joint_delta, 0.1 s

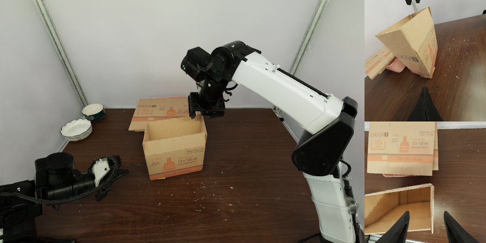R joints 49 124 140 -86 12 41, 337 -69 238, 39 11 -91, 11 -99 -8, 61. L joints -49 43 10 10 2 21, 183 176 122, 57 -73 -38, -82 -48 -31, 0. Camera -113 -14 582, 77 2 -64, 2 -100 0

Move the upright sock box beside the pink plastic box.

R503501504470526519499
